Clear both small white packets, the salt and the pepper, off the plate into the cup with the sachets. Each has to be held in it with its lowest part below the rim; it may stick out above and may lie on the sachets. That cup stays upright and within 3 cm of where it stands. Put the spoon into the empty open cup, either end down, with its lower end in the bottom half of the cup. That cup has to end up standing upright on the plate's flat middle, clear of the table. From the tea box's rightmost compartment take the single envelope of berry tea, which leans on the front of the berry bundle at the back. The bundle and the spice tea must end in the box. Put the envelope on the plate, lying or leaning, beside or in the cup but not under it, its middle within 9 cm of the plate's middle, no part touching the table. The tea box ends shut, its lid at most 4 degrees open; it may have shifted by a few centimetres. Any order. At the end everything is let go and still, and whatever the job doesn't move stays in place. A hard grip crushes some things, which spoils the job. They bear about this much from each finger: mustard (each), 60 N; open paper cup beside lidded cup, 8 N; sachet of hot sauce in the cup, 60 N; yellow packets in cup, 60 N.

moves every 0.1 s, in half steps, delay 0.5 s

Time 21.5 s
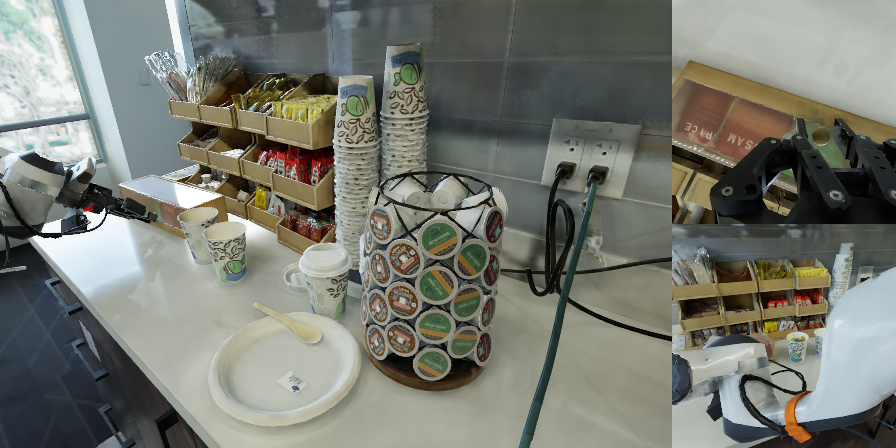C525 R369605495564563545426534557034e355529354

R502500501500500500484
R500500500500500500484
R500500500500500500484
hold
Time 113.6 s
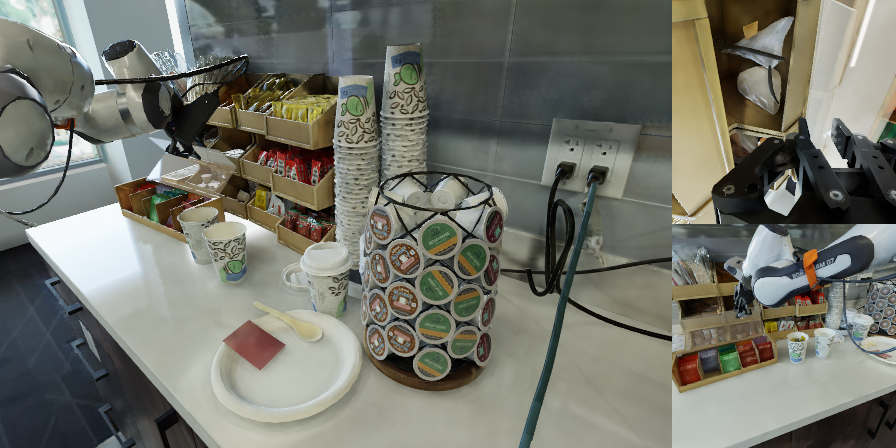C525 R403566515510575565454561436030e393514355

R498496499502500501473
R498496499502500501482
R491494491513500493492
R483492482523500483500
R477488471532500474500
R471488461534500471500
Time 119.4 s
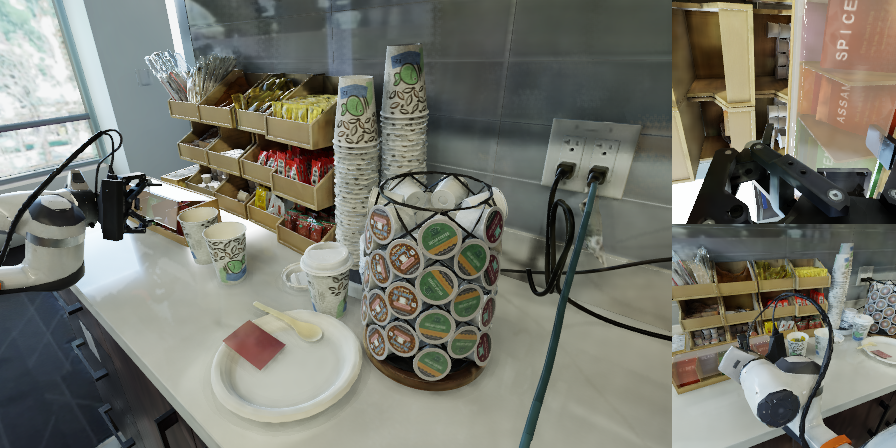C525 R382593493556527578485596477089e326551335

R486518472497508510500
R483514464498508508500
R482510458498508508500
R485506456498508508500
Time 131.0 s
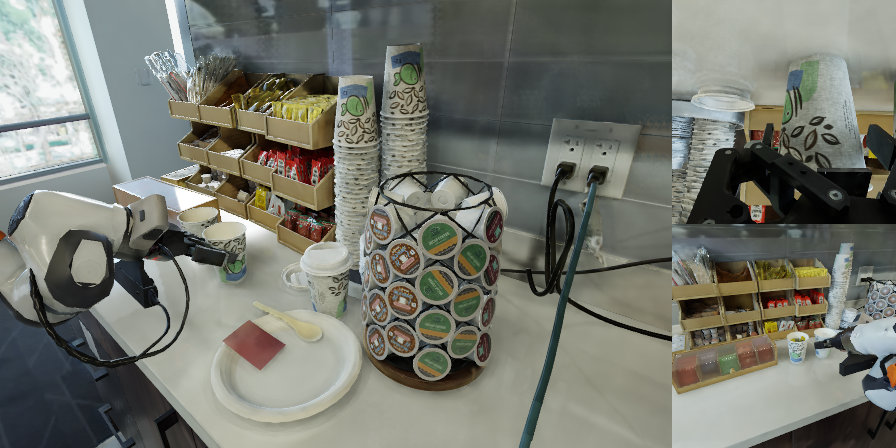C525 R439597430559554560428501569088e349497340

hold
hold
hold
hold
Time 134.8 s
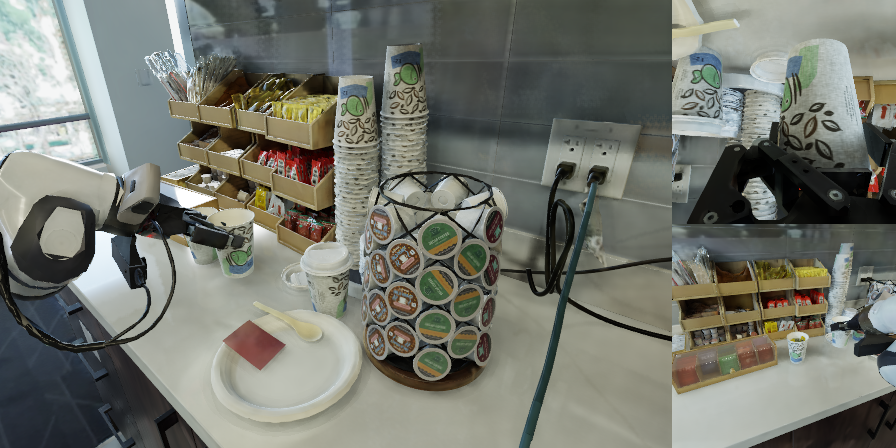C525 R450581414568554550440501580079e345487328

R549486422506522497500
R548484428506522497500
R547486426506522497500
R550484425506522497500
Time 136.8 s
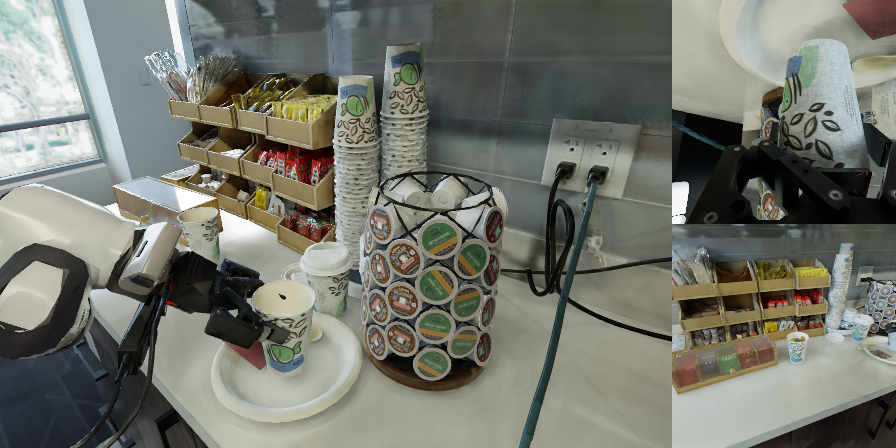C525 R479589362581557513483502598079e352488334

R516508516505498491500
R515510518507498492500e496542528
R515510515507498492500e496542528
R515504515505498491500
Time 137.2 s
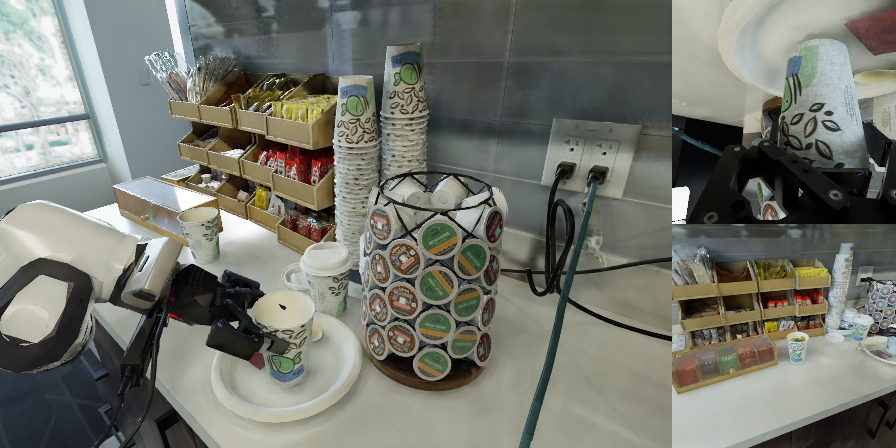C525 R479593362582556513483502598079e352491337

R516498513505498491500
R515496515504496493500
R514496517504496493500
R512496516506496494500
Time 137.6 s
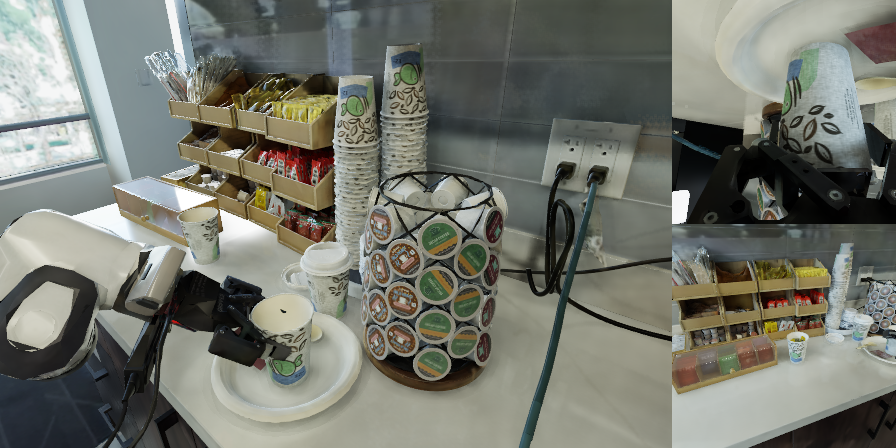C525 R479596362582556513483501599079e352493339

R512494516506496494500
R511496513503498495500
R510498507
R504500505
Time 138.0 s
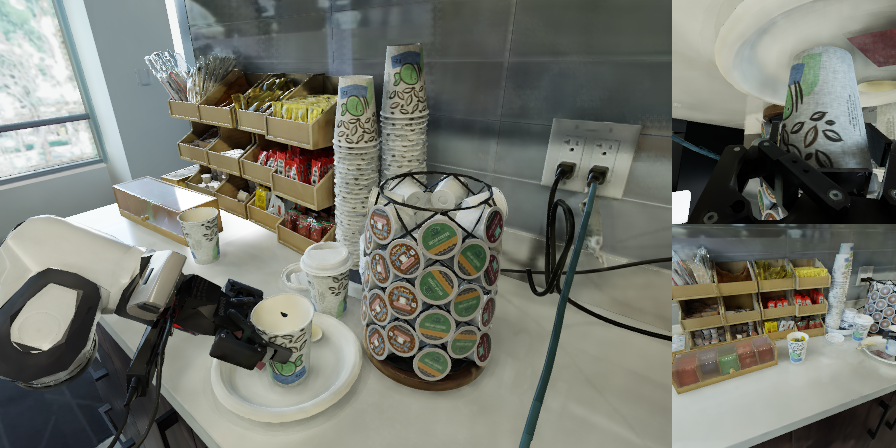C525 R480596362582555513483502599079e352496340

R501500503
hold
hold
hold
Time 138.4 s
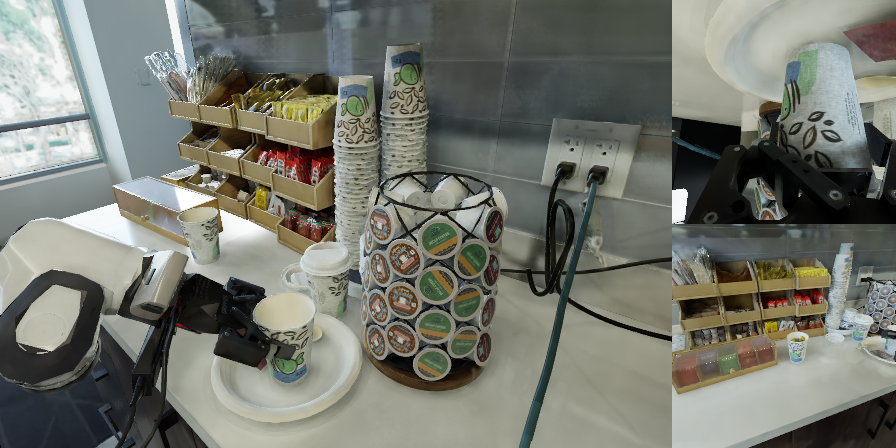C525 R481595363583553515482501598079e352497341

hold
R497500501502500501509
R497500501502500501509
R498500499502500501507
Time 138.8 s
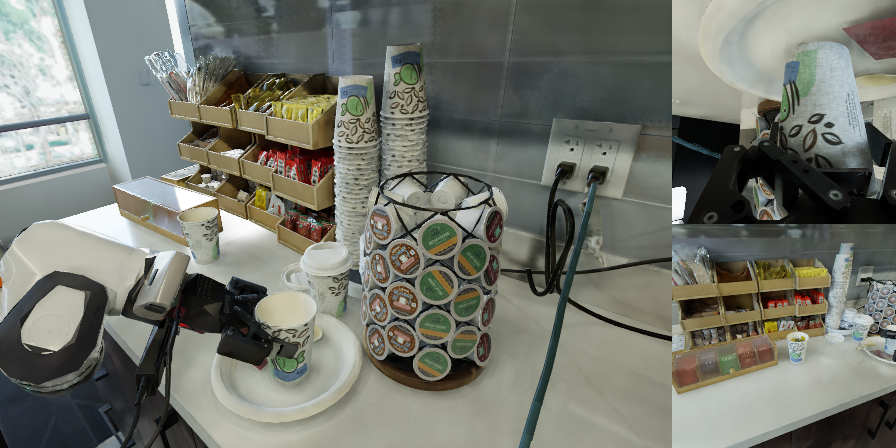C525 R481595364584552515482501598079e352498342

hold
hold
hold
hold
hold
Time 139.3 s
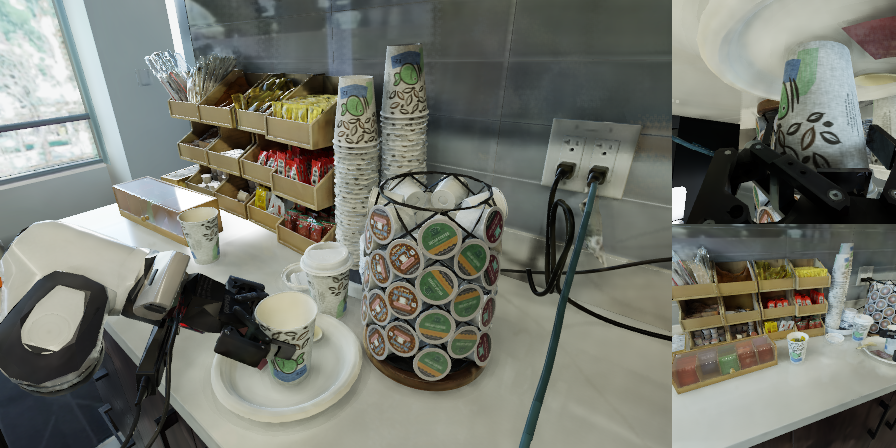C525 R481595364584552515482500598089e352498342

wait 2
R486500497499500506500
R475500496497500510500
R461500492496500516500
R451498489495500522500
R440484485491500529500
R434472483490498535500
R416450491493504530500
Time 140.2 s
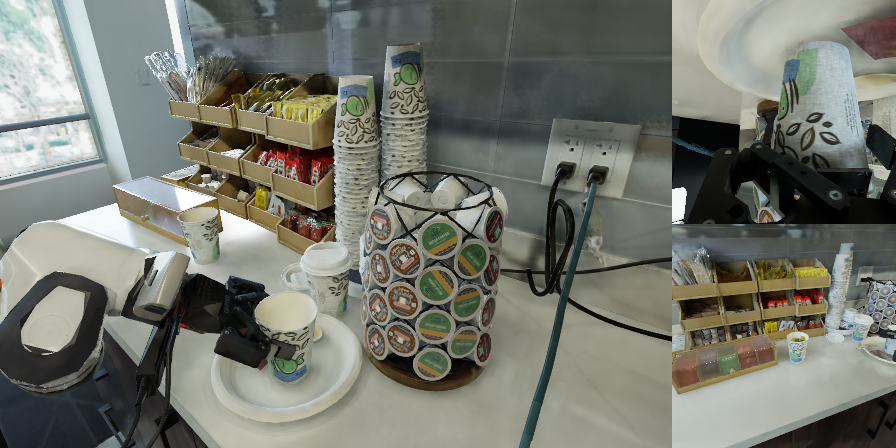C525 R481596364583553515482499598089e352497341

R398438499496508525500
R402444526497520519500
R416448554499528511500
R452450556500526500500
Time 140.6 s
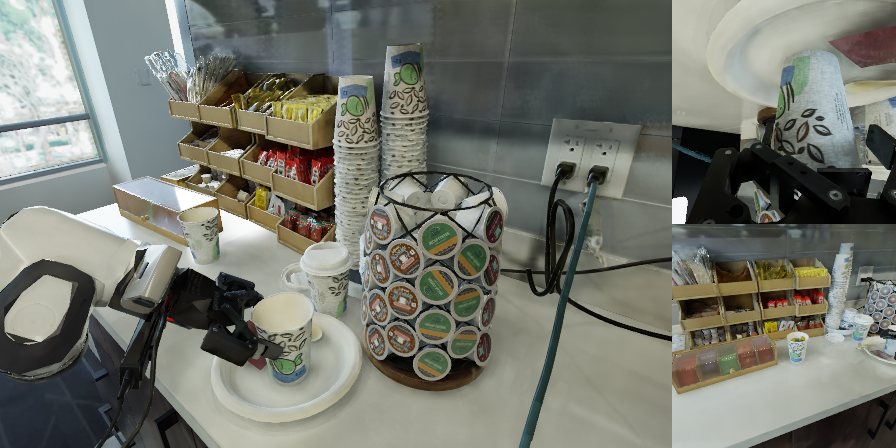C525 R475593363579560514483499599089e349489332

R477442572501534494500
R488442580502540492500
R491448570504534493500
R487450582504536493500
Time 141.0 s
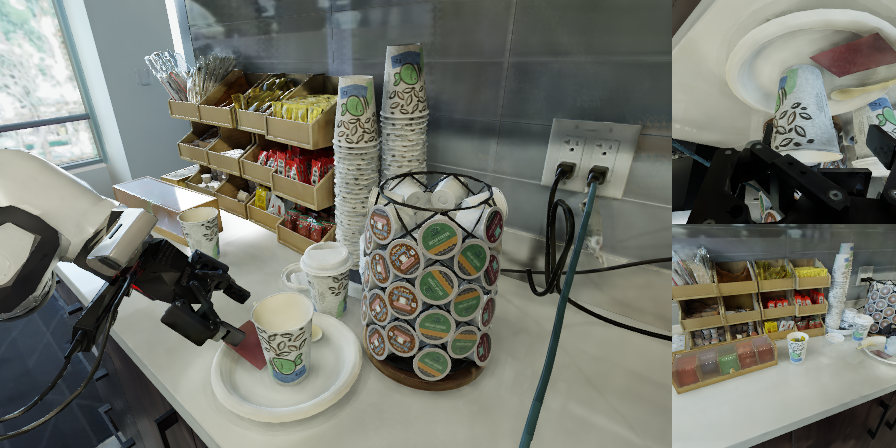C525 R461589364568573507490500600089e338483317

R483454586504540497500
R486460572504532497500
R485464583502534496500e495568552
R482474588501540498500e509564562
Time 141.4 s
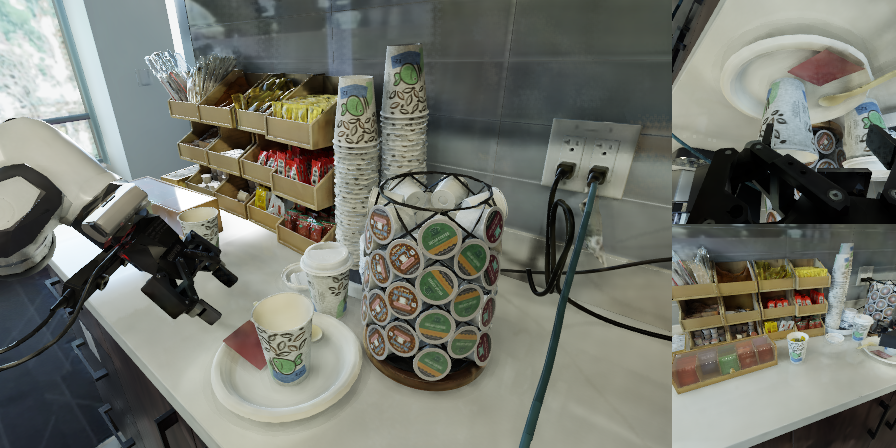C525 R456585373567574495506501600089e326493315

R481500594501544498500
R483520593499540497500
R488534580499534497500
R490542561497526496500
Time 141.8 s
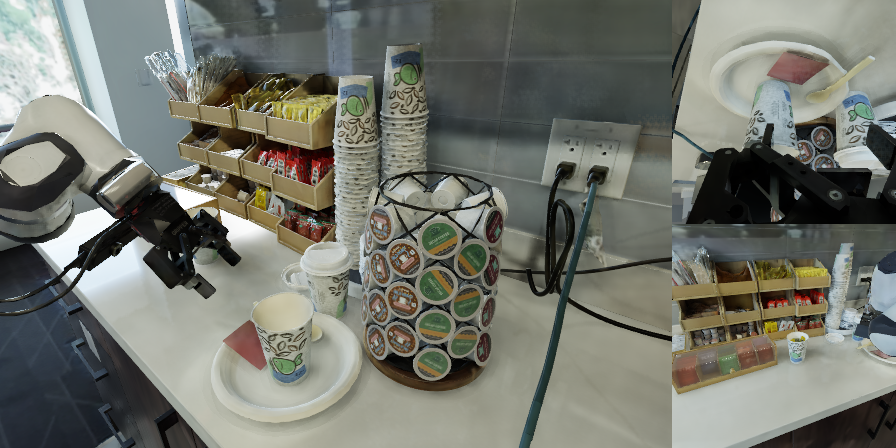C525 R454583383563576484525500597089e325502322

R490542547496520495500
R484540537497516496500
R483536532497512496500
R480530528497510496500
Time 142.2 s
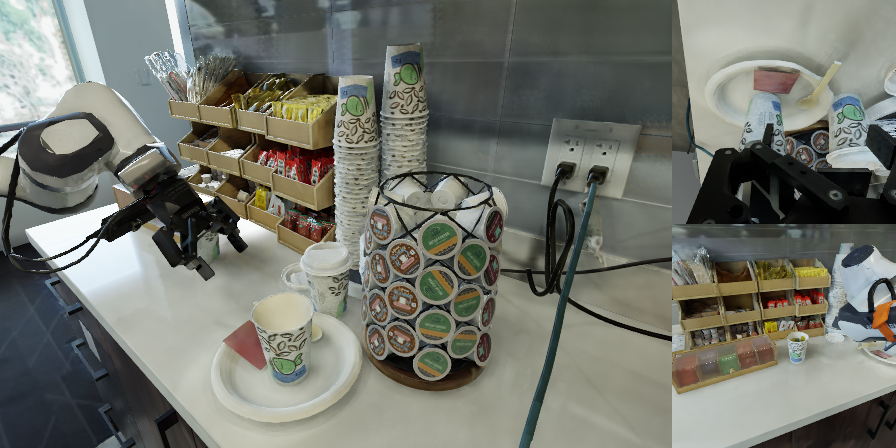C525 R453585393558577475541499591089e328507330

R479528525498508499500
R480526523498508499500
R479526523498508499500
R479526523498508499500
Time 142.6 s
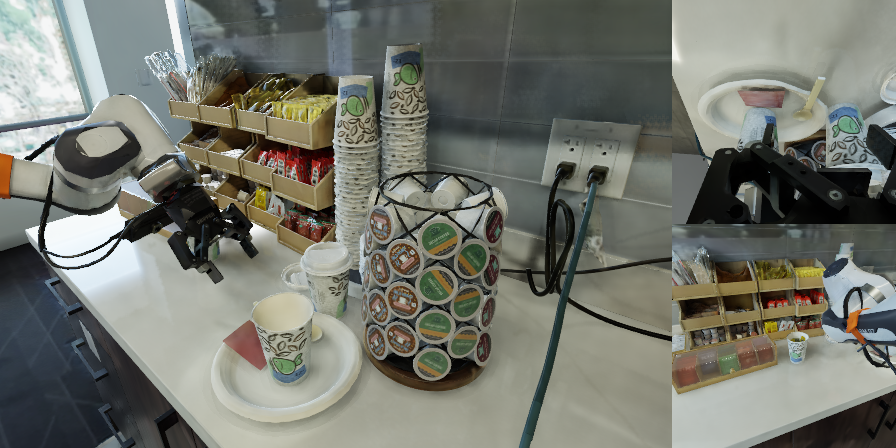C525 R455590397556577470548500588089e333511336

R479526523498506499500
R478522520
R478518515
R476514514
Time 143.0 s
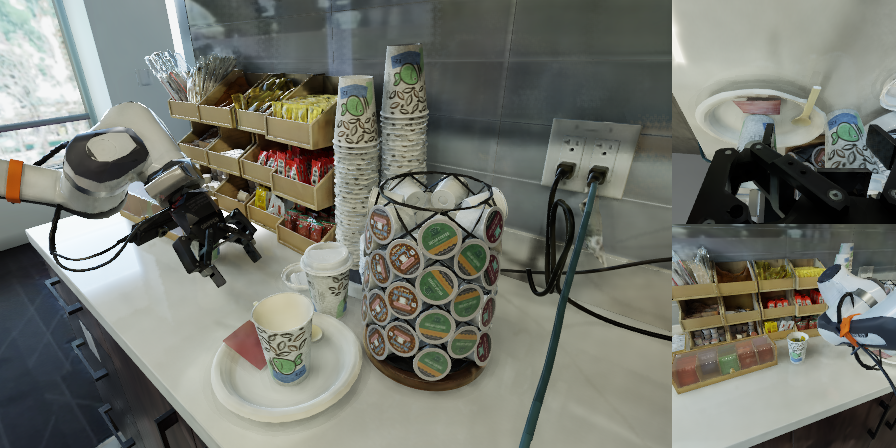C525 R455593398555577468550500587089e334513338

R477512513
R476512514
R477512513
R480512512
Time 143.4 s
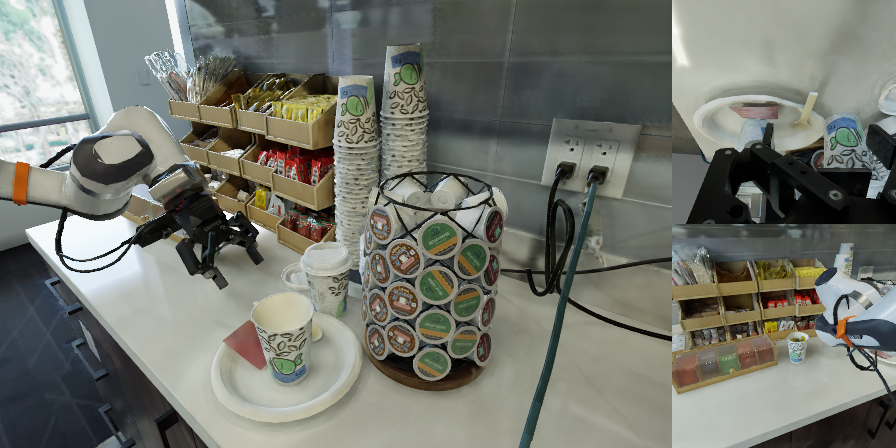C525 R456595399555577467551501586089e335514340

R486510508
R494504503
hold
hold
R497496496
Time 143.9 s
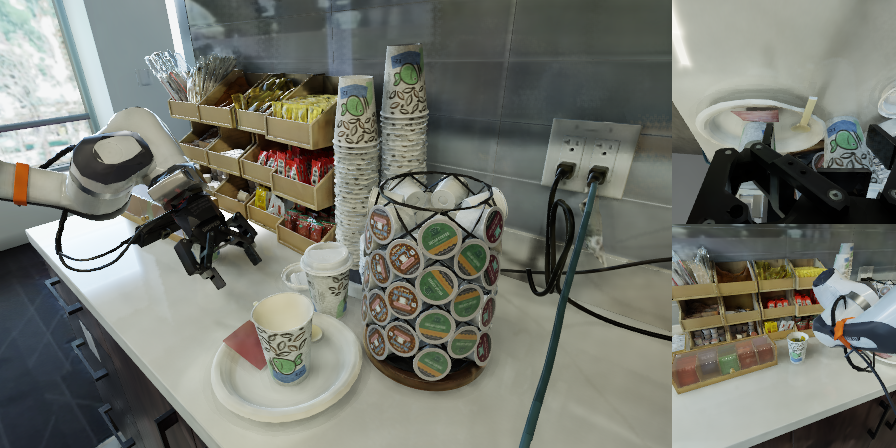C525 R453596400554577466552501585089e335515340

R496496498
R496496498
R499496497
R499496497
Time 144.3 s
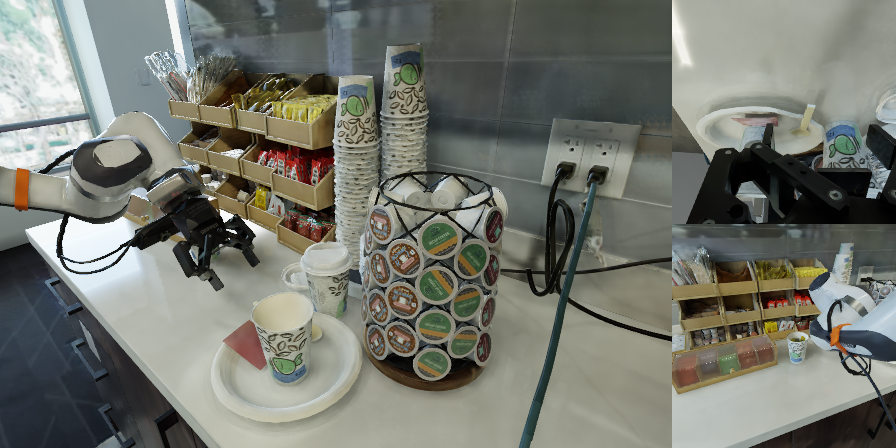C525 R453597401555576465552501585089e335517340

R500496496
R497498496
R497500496
R497500496
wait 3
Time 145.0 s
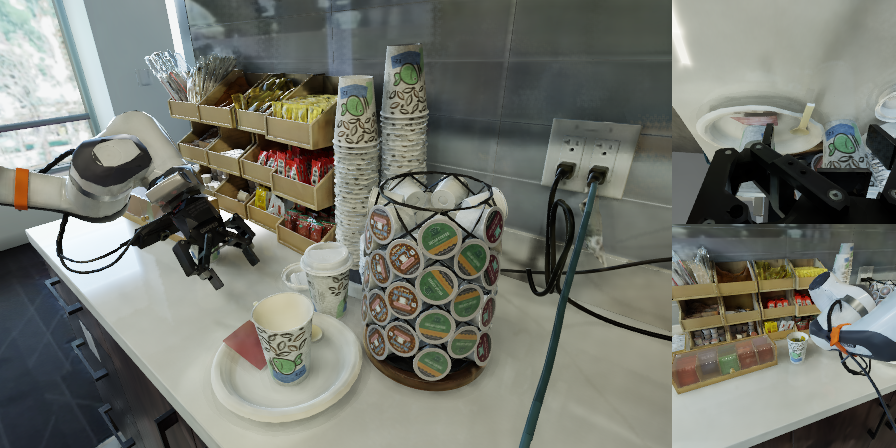C525 R453596401555576466553500585089e334517340

hold
hold
hold
hold
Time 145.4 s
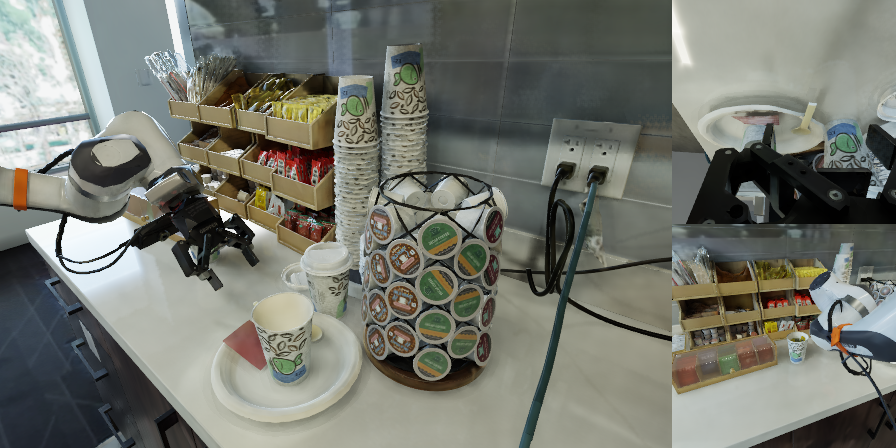C525 R453596400555576465553501585089e334517340

hold
hold
hold
R512516495500502500460
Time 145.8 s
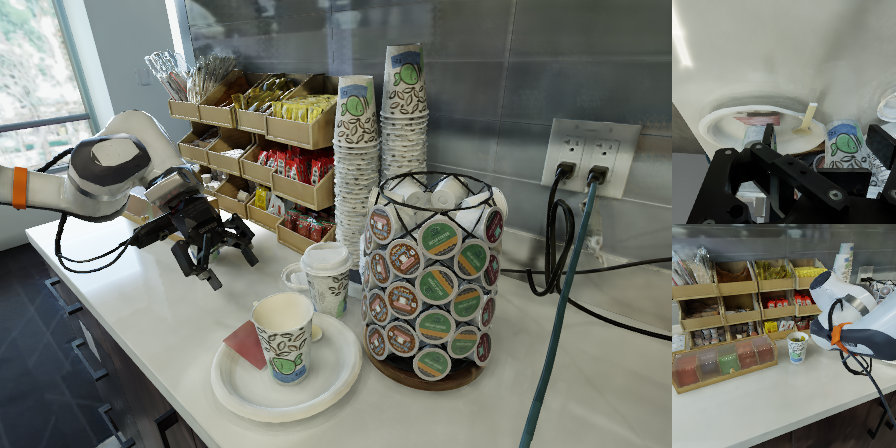C525 R452596400554576466553501585089e334517340

R524530490500504500460
R533542486501504498460
R537548486501504498460
R536544488501502498463
R533538490500500496473
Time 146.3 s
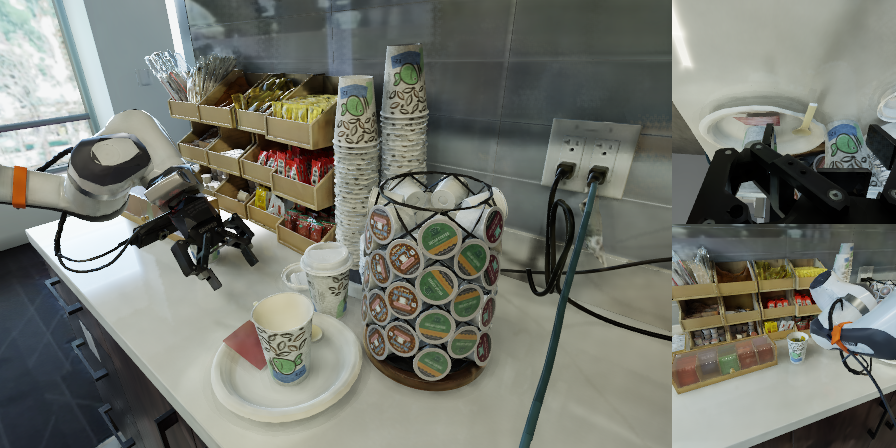C525 R452596400554577466553501585086e335517340

R530534496500498496482
R527530496500498496492
R524528497
R524522497
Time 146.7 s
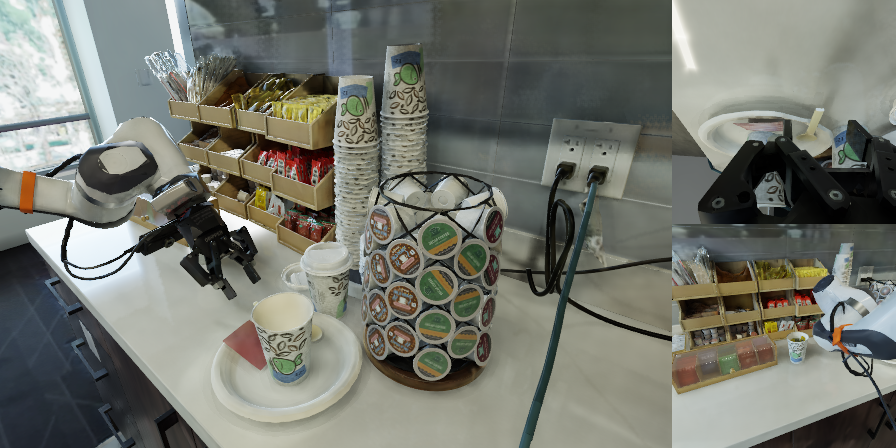C525 R456601397552577464555501583048e336517341

R526522498
R527524496
R527524496
R524520497
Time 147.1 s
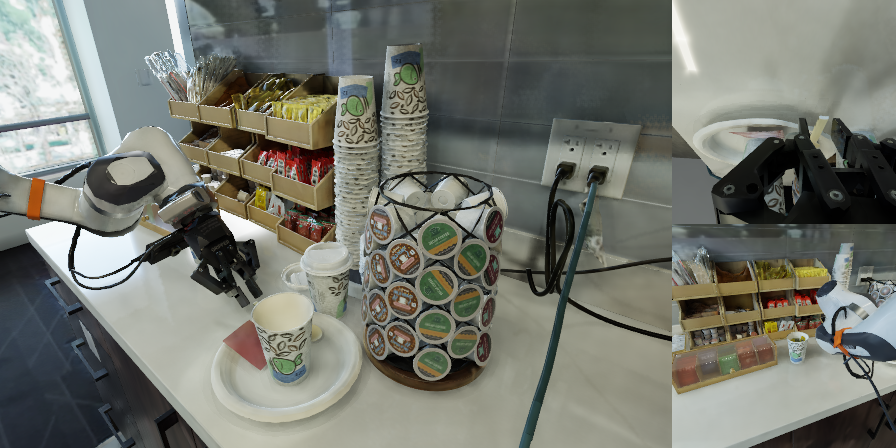C525 R457604396552578464555501583030e337518343

R521516500
R520512502
R517510502
R517510502
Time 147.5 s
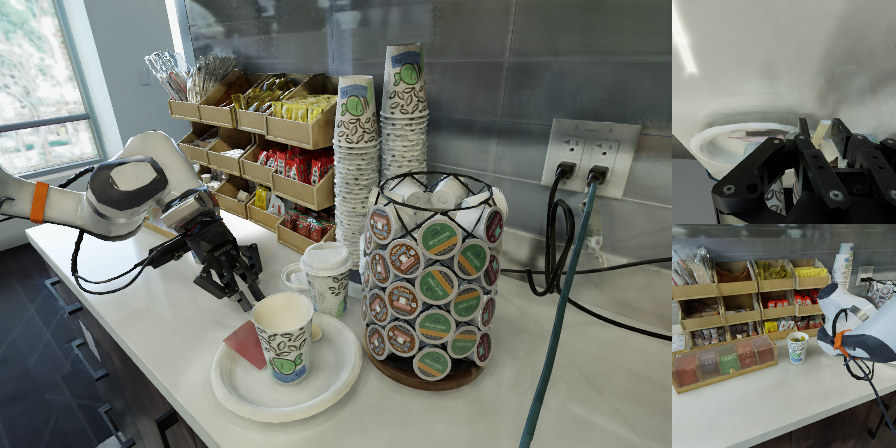C525 R459606395552578465556501583030e338519343

R512506502
R507504504
R502500505
R499500506
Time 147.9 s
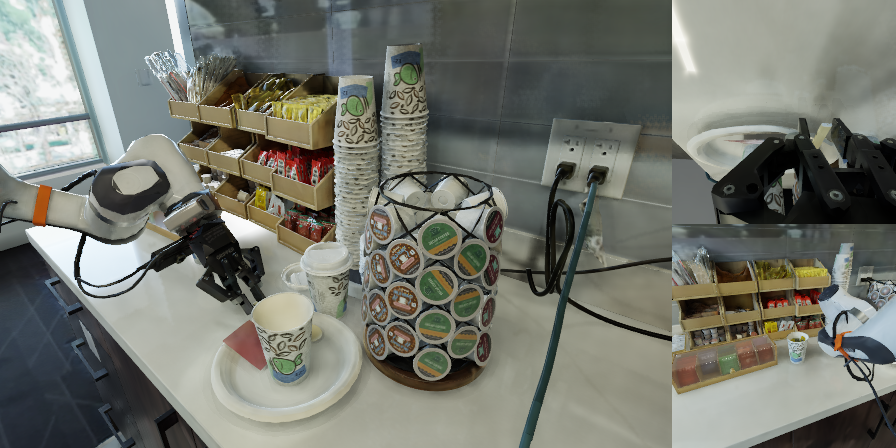C525 R460607395553577465555500583030e338520344

R497498505
hold
hold
hold
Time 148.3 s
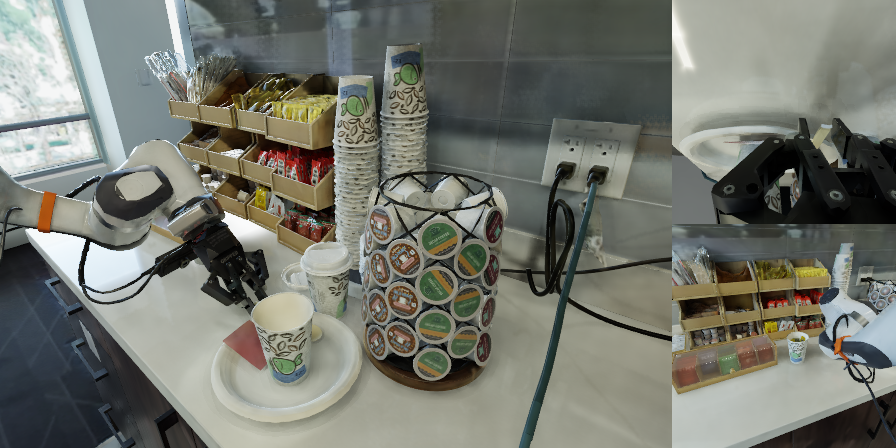C525 R462608395554576465555500584030e338522344

hold
R496500498499502502470
R496500498499500502470
R496500498499500502472
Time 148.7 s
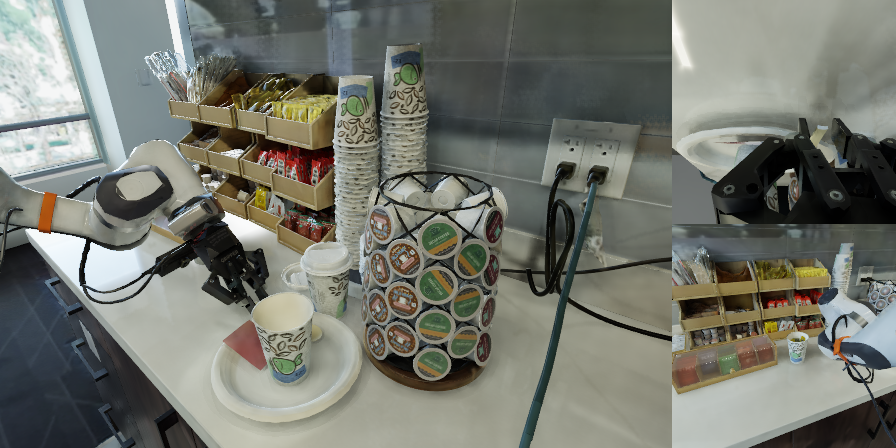C525 R462608395555576465554500584030e338522344

R496500498499500502482
R496500498499502502491
R496500498499502502491
R496498498499500502491
hold
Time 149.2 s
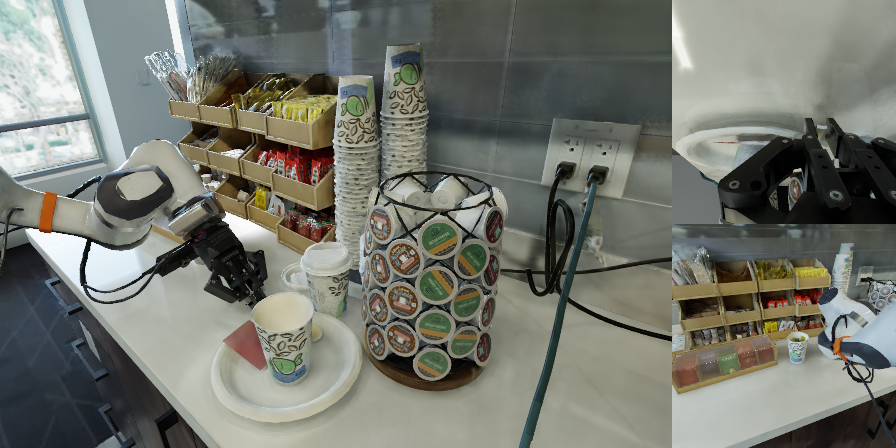C525 R462608396555576465554500584010e338522344

hold
hold
hold
hold
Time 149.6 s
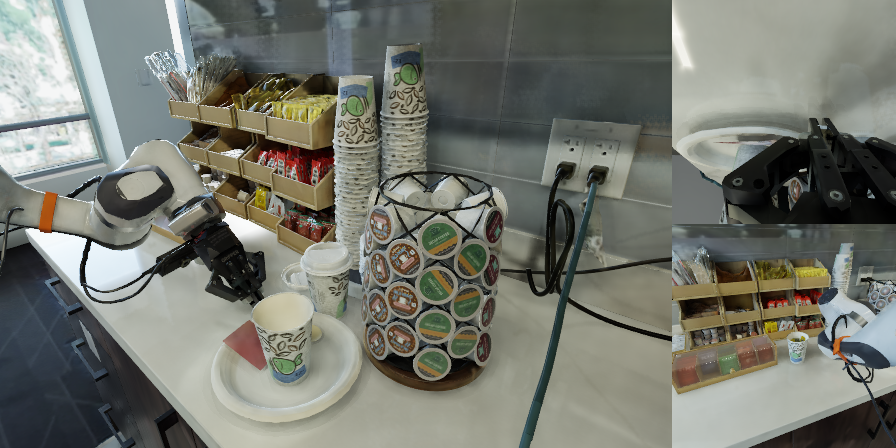C525 R462608395554576465554500584010e339522344

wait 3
R504454502504500502491
R508410507504500505491
R512380502513500518491
R514370496520500531491
R514380487525500541491
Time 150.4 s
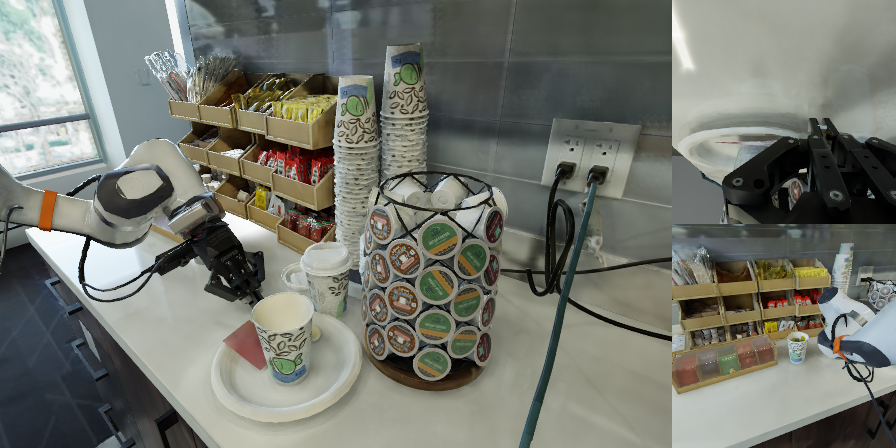C525 R461608396553577465554501584010e339521344

R512392482529500548491
R510400485532500549491
R507404490534500550491e595350442
R505404496536500551491e600360438
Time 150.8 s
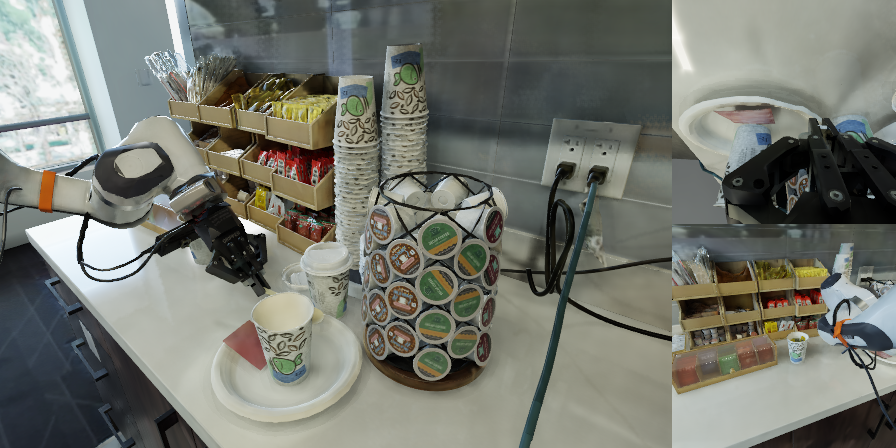C525 R464594397550580468554500584010e341513343

R502404501536498551491
R502398505535498549491
R504392509533498548491
R503394504534498546491
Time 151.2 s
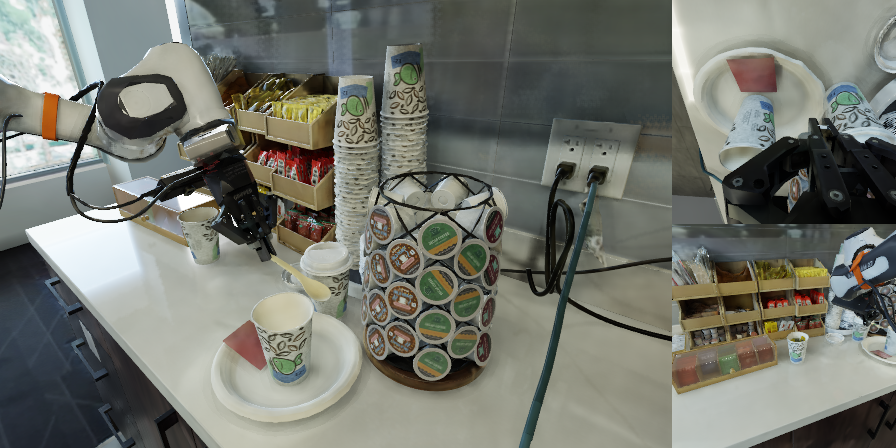C525 R469576392531592478555501583010e351495339

R503396499534496546491
R493420476532498542491
R484442459528498536491
R476464455524498531491
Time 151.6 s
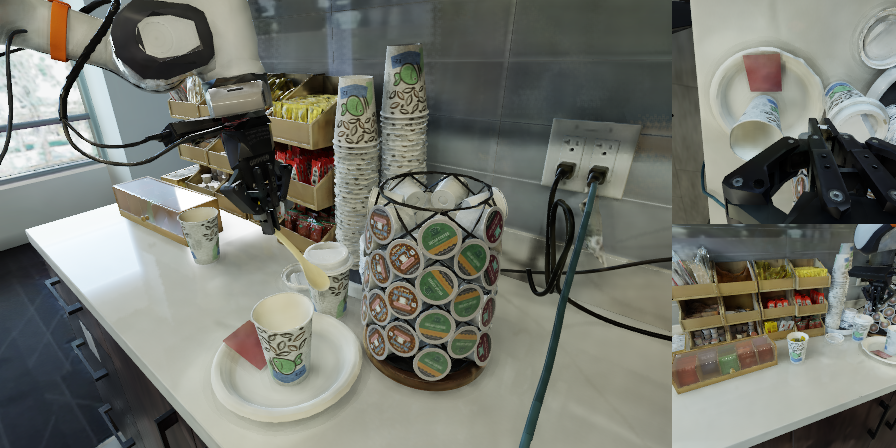C525 R471562389507600493556501583010e365479330

R469484460519498524491
R466498470514498517491
R466504479509500512491
R470504488507500508491
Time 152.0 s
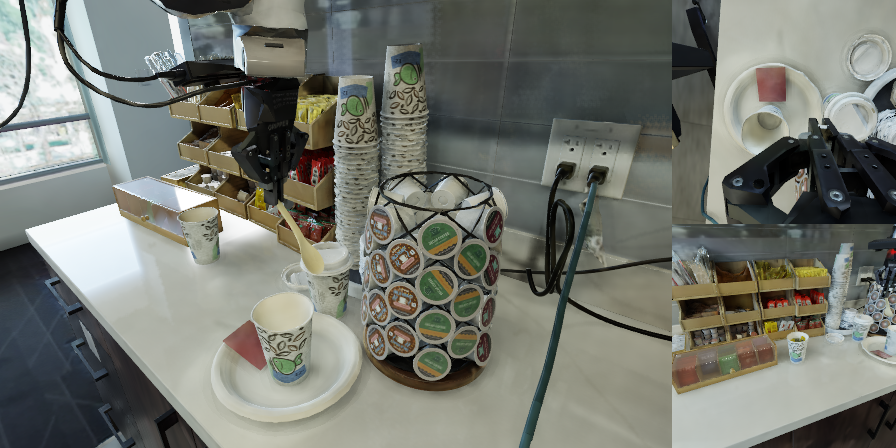C525 R474549382486599508555501583010e378469321

R474502493504500505491
R480500498505502503491
R484498500
R486498501504502502491
